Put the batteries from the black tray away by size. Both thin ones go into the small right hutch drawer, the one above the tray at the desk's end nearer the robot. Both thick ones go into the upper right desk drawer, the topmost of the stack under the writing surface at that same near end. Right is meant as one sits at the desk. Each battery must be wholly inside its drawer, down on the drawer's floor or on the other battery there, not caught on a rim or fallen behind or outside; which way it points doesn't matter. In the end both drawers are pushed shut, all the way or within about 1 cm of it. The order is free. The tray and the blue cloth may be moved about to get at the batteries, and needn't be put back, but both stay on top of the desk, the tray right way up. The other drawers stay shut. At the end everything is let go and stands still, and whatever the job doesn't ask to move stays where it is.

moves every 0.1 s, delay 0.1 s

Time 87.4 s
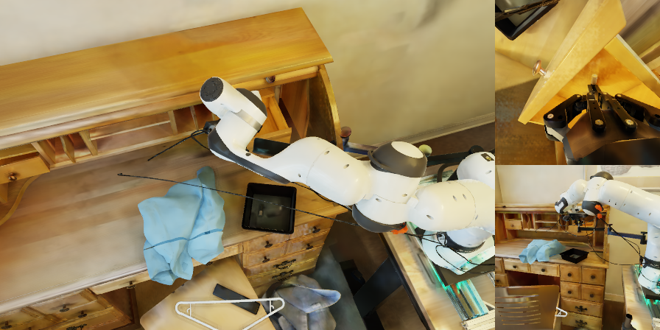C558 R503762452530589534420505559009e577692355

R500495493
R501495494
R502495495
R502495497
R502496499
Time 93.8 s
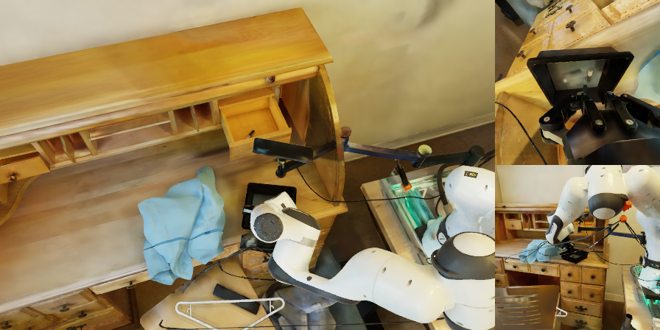C558 R512791390501584554401492514025e606689300

R507499496497499499500
R504499496
R502499497
hold
hold
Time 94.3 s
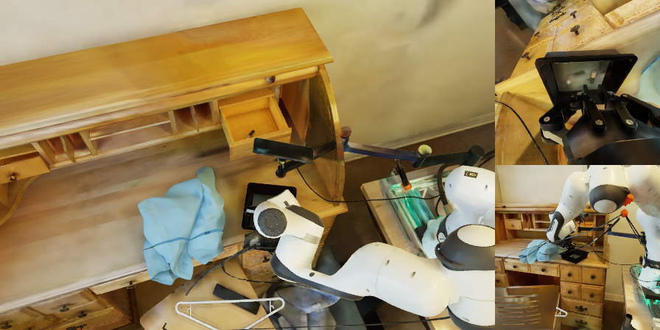C558 R514791389501587550401494513025e607685302

R500500502
R500500503
R499499503
R499499503
R499499503
R499499503
R499499503
R499500503
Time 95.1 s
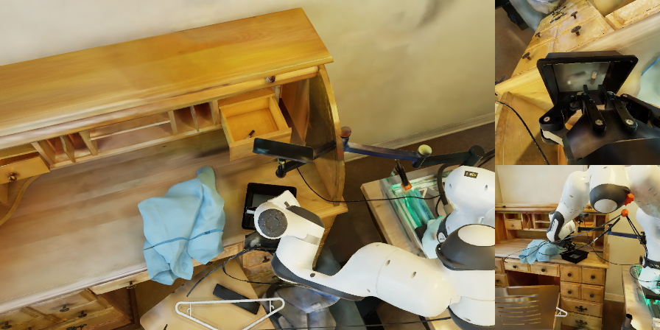C558 R514791388501587550401494512025e607685302

R499499502
R499499501
R498499501
R498499500
R498498500
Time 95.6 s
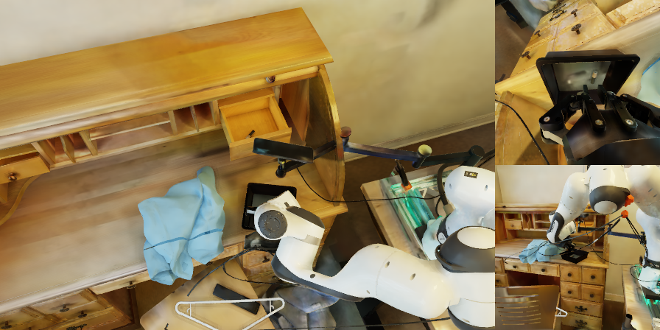C558 R515791389501586551401494512025e607686301

R499498500
hold
hold
hold
hold
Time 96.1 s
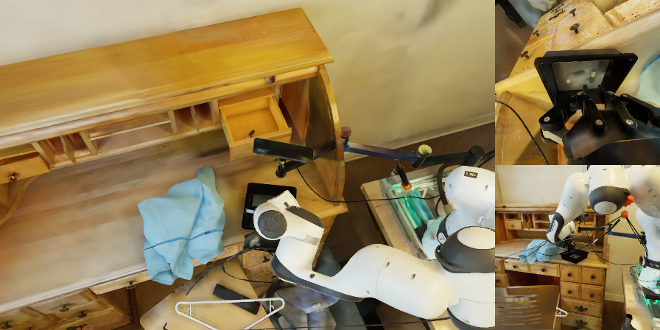C558 R514791389501586551401493513025e606686301

hold
R496510507499501500500
R491520515499503500500
R490530521499503500500
R489538524499503500500
R490540522
R491538518
R493533512
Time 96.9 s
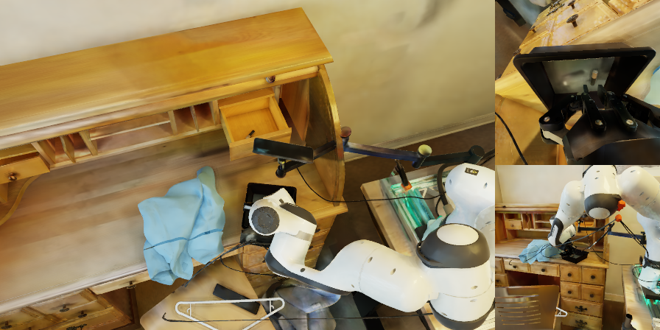C558 R513799396504585552401495515025e600691305

R493528508498500502500
R494520503498500502500
R494514501497500502500
R494510499497500503500
R495509498497500503500
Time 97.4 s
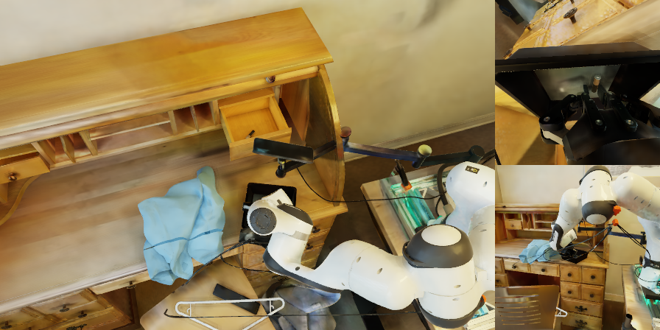C558 R512805400505585553401495516025e597696307

R495508498497500502475
R496508498497500502475
R497507499497500502479
R498507499498499501488
R499507498498499500490
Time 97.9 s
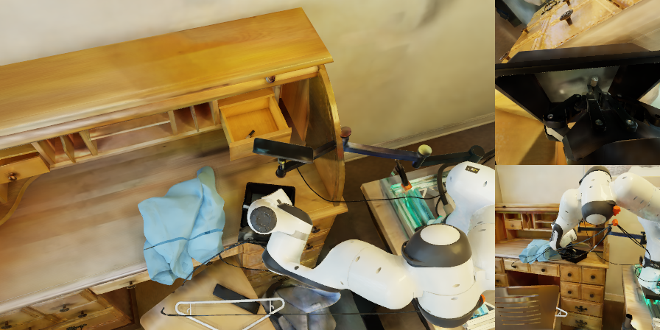C558 R511805400503585552402493517010e596696307

R501507497498499499490
R501507497498499499490
R501507497
R501507497
R501507497
R501507497
R502507497
R502507497
R502507497
R502507497
R502507497
R502507497
R502507497
R502507497
R502501495
R502495493
R503486490498499498491
R504477488497499498491
R501458485497500498491
R500441484498502497491
R489424486501505496491
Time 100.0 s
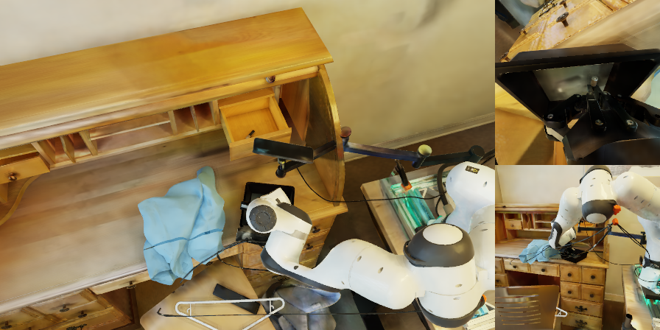C558 R509801398501586552402492516010e597694307

R479416488504507495491
R466418499506510495491
R456423511508513495491
R452427524507514496491
R450428536506514496491
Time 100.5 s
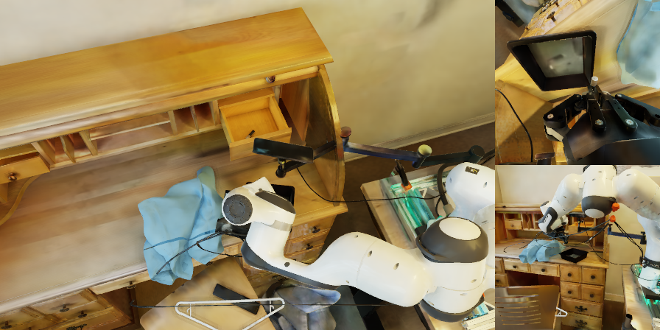C558 R497775395508584554403494524010e596689310

R455424544505514496491
R460419546505513496491
R472416544506513495491
R483415539506513494491
R498429538504513494491
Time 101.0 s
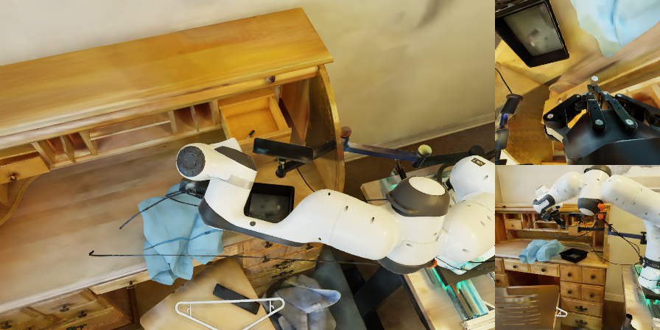C558 R482749411518584551407496538010e582689333

R509443540503513495491
R522474544499512497491
R531499546495512498491
R534519539492511500491
R533528530491508501491
